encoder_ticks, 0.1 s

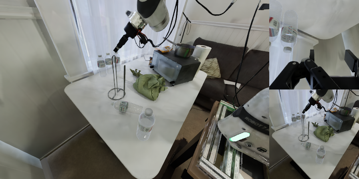R joints -42 30 55 -115 11 164 -51, 709 156 279, 43 48 -76, -71 71 4, 58. Camera 199 505 457, 53 -57 -63, -70 -72 6
1566,2387,2673,742,2168,3910,1466,58

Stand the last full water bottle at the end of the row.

1217,2289,2999,526,2260,3863,1274,58
